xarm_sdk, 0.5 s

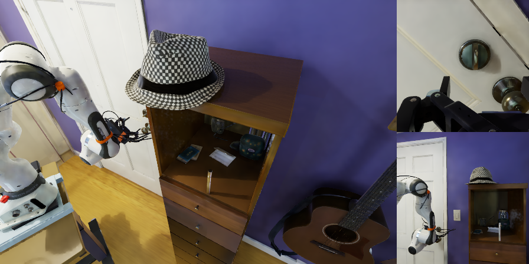R 542 117 -472, 92 39 0, 28 -66 -70, 87. Camera 255 -813 202, 50 59 -64, 76 -65 1
arm.set_servo_cartesian([542.0, 117.4, -471.7, -90.1, -45.9, -67.1])
arm.set_gripper_position(846)

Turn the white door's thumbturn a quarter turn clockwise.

arm.set_servo_cartesian([588.8, 136.6, -467.7, -90.0, -46.3, -67.3])
arm.set_gripper_position(327)
